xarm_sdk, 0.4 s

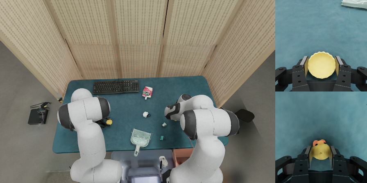R 454 -263 29, 0 -1 -100, -33 -94 1, 29. L 394 299 25, 8 -74 -67, -99 -10 0, 44. Camera -89 45 1193, 57 2 -82, 5 -100 1
right.set_servo_cartesian([454.0, -262.8, 29.4, 179.6, 0.0, -19.4])
right.set_gripper_position(287)
left.set_servo_cartesian([394.4, 299.0, 25.0, -179.7, -48.1, -84.3])
left.set_gripper_position(440)

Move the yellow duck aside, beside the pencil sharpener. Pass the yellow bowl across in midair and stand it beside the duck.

right.set_servo_cartesian([459.4, -243.4, 52.9, 179.9, 0.1, -12.2])
right.set_gripper_position(3)
left.set_servo_cartesian([397.9, 264.7, 81.3, -179.7, -48.0, -84.2])
left.set_gripper_position(38)
